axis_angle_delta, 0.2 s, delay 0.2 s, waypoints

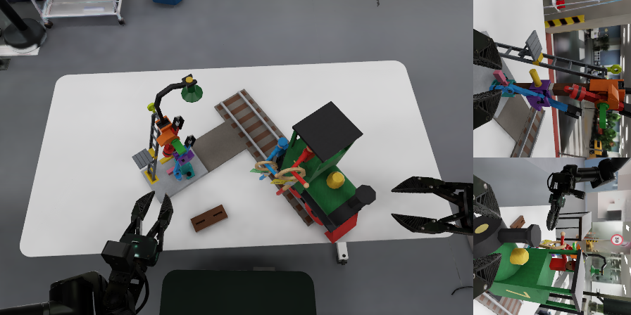R 317 -327 241, 16 95 -26, 99 -17 0, 47. L 368 191 117, 95 -16 -26, -16 -99 -1, 28. Camera 161 -12 856, 39 1 -92, 0 -100 -1

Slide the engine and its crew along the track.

done
